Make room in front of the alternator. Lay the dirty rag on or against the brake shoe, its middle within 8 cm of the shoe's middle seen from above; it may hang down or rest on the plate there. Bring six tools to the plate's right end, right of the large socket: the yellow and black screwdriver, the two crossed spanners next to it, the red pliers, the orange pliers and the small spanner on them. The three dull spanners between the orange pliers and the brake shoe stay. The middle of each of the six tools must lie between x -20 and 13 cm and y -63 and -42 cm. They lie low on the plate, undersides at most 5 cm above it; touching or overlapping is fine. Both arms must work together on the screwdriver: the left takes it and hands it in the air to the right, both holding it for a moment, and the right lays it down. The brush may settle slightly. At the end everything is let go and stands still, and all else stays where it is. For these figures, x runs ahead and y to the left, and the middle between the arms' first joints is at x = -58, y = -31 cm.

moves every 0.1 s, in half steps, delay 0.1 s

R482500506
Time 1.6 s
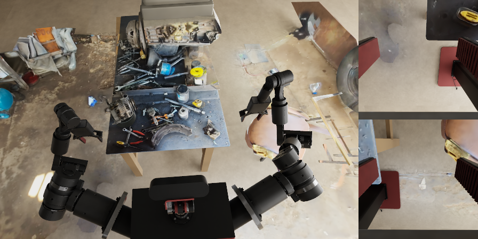C560 R595784413499600503600500508087e623753368 L371782381500600504600499507086e348756340

R463502512503500501500
R430500522505498501500
R400500531507498500500e459486524
R379500536510496501500e449480527
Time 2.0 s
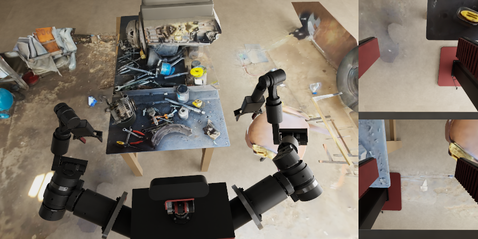C560 R582784416500600506600500508087e617752371 L371782381500600504600499507086e348756339

R373500537510494501500
R373502537510496501495
R373502537511494503495
R388506530508496502500
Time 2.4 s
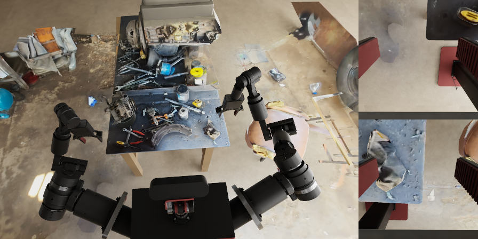C560 R556784424499599513599499513083e604748375 L371782381500600504600499507086e348756339

R404510526507498500500
R436522517
R464534509
R484542505
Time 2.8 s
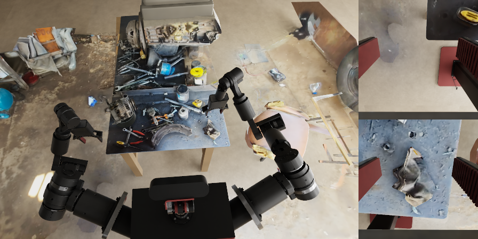C560 R543787428498599517599499514082e594748376 L371782381500600504600499507086e348756339

R494546501
R498528501
R498508501
hold
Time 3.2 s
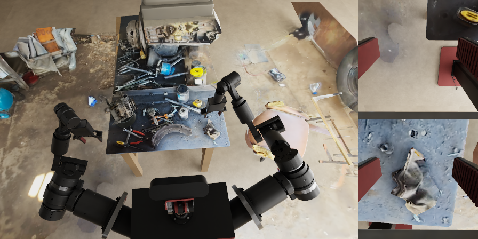C560 R542794428499599516599499514082e595751373 L371782381500600504600499507086e348756340

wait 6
R499514498 L512500505499490498500
R499528494500502500500 L527500510497478495500
R499552487500504500500 L545500518495460491494e513490522
R498568485500506500500 L557500522493444488494e515488526
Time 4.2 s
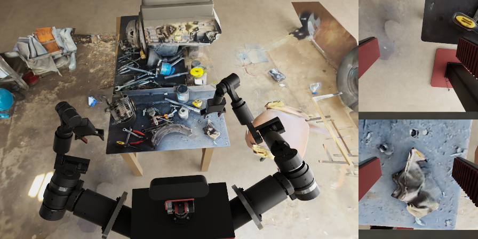C560 R541798428498599517599500512082e595753372 L375782383502600503598497522086e351756342

R498572485 L557500522491436489486
R499572487500504500500 L557500522488430488490
R499562491 L558506520486432487487e530500520
R501552495 L558514520484432488493e516498512
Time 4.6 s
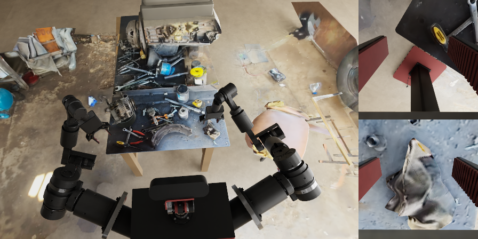C560 R540813425499598518600500509082e597759365 L388782388512599498568493573068e359756347

R501534497 L551528519485440490493
R501522497 L548538518486446492500
R500510500500500500495 L535546512490462494500
R500504500500500500495 L525552506494478497500e492516475
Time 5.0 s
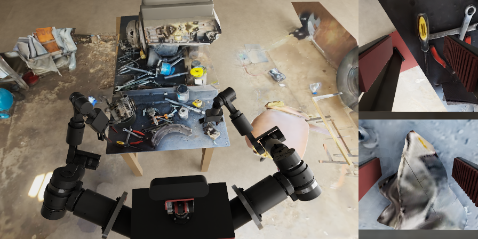C560 R540818425499598517600500508081e598761362 L398789392519598495535498594061e362759346

R500500500500500500494 L512550500497490499500e479512473
R500500500500500500494 L499546498
R500500500500500500494 L497526499
R500500500500500500494 L499508498
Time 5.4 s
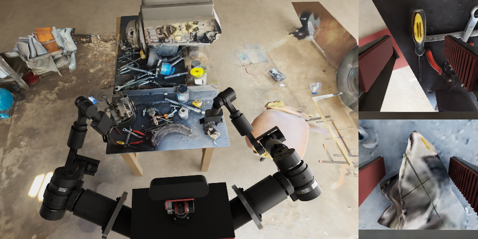C560 R540818425499598517600500508073e598762362 L399798392520598494530500595061e361761342

R500500500500500500494
R502502499500500500494
R500500500500500500494
R500500500500500500494
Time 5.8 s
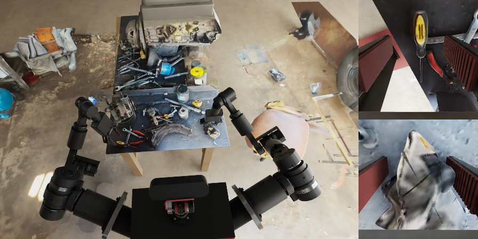C560 R540818425499598518600500508068e598762362 L399798392520598494530500595061e361761342

R500492500500500500495
R500480500500500500507
R500466500
R500456500
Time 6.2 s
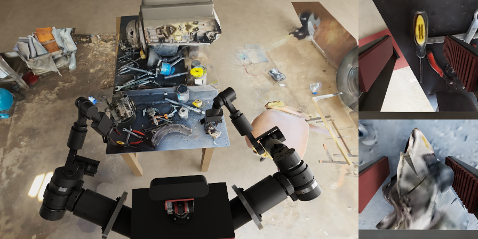C560 R541816424499599517600500508066e597761363 L399798392520598494530500595061e361761342

R498462501
R498470501
R498484501
R499496503
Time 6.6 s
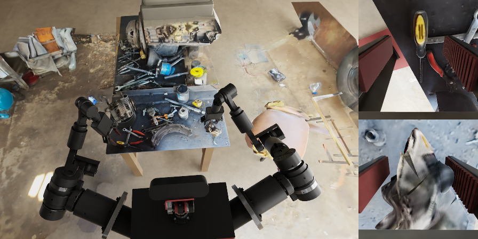C560 R541810424499599517600500509066e596759365 L399798392520598494530500595061e361761341

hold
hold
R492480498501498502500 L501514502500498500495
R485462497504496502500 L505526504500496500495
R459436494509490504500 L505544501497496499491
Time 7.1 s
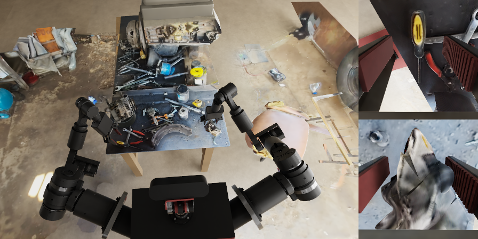C560 R539806424498598518599500510066e595758367 L399800393520598495528499596056e361762340

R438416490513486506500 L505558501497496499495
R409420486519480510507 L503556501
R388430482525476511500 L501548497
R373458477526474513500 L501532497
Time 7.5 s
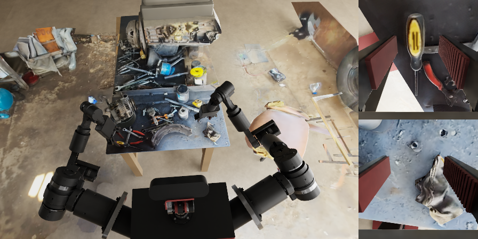C560 R522790421489595530597504523063e589756368 L400811393521598494527500596051e360765336

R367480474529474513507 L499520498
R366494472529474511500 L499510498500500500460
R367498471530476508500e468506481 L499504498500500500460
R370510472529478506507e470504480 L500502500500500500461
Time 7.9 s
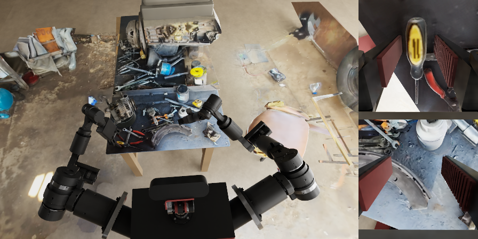C560 R494788417475585546591505541060e581757364 L400814393520598494527500596024e360766334

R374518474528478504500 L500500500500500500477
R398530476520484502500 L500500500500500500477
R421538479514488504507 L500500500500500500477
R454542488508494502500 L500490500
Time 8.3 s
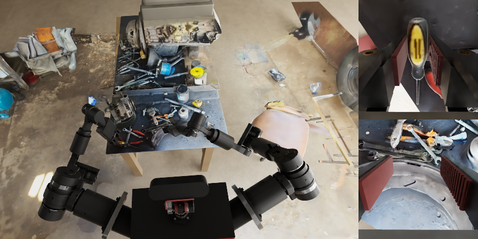C560 R472792413465575556585500552057e576759359 L400814393521598494527500596024e360766334

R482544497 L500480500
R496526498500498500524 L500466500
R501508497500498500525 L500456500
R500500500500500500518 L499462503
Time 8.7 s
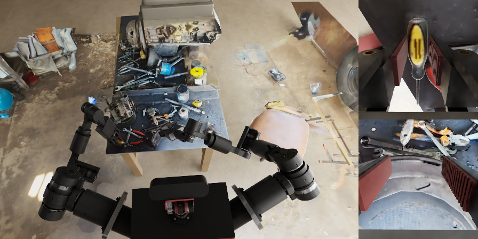C560 R469798412464575556584500553075e576761357 L400809392520598494527501596024e360765336

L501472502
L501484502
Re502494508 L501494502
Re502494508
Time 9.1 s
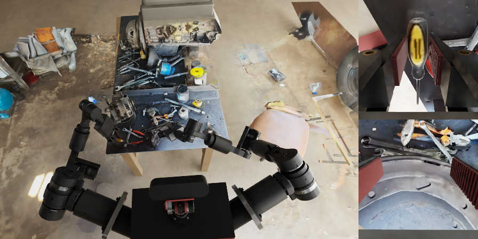C560 R469799411465575556585500553079e576761357 L400805393520598494527500596024e361764339

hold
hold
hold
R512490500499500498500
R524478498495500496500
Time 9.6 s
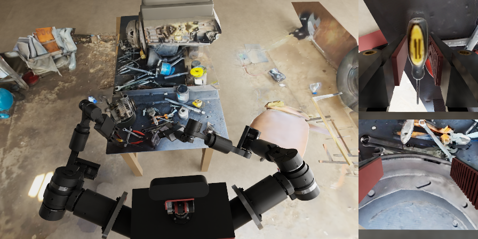C560 R470798411465575556584499554079e577760359 L400805393520598494527500596024e361763339

R552464498489498493500
R577454497485496490500
R600460497482496485500
R615472495478496483500
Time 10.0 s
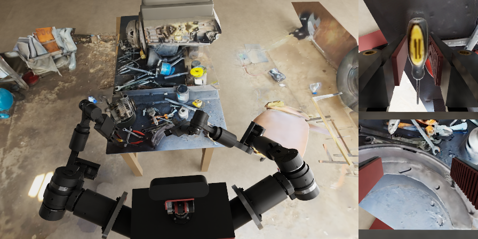C560 R483792410469582548583498556079e581757364 L400805393520598494527500596024e361763339

R623484496476496482500
R623492496475496480500e555466542
R623496496473494481505e558466540
R625496496473494481505
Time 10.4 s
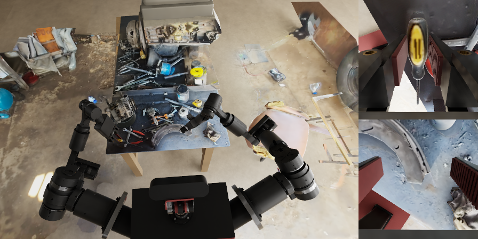C560 R511789408481594528579498561079e592750372 L400805393520598494527500596024e361763339

R625500496476496482505
R623502496477496484500
R608508495479496487500
R595510496482498489500
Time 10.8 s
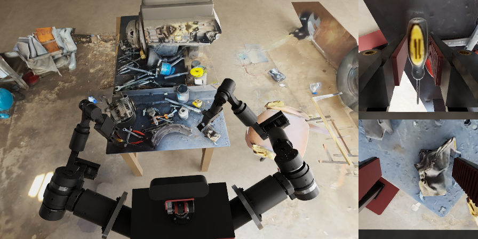C560 R535789407492599511576499565082e603746376 L400805393520598494527500596024e361763339

R565518497490500492500
R539526500495500496500
R518534499
R508538498
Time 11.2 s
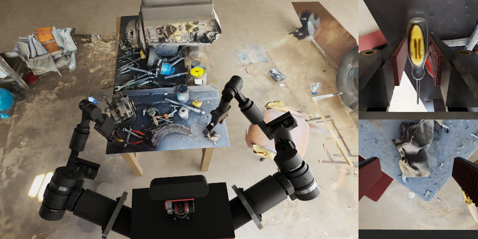C560 R545794406496600505575500566082e610746375 L400805393520598494527500596024e361763339

R502522499
R502506499
R500500500
hold
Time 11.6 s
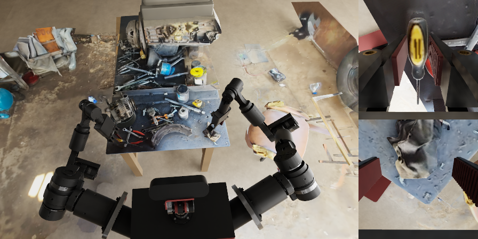C560 R546797406496600505576500565082e612749373 L400805393520598494527500596024e361763339

R506518494500500500495
R511534487500500500495
R514552480499500498504
R515562478499500498507
R510560485500500500507
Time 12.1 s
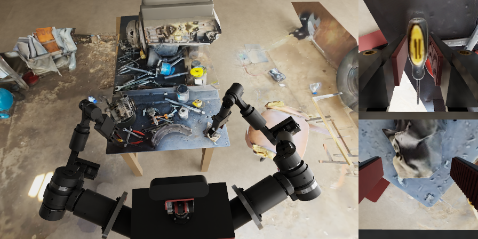C560 R547805404496600505576500565080e615751370 L400805393520598494527500596024e361763339

R505554493
R503546498
R503540498
R502522499
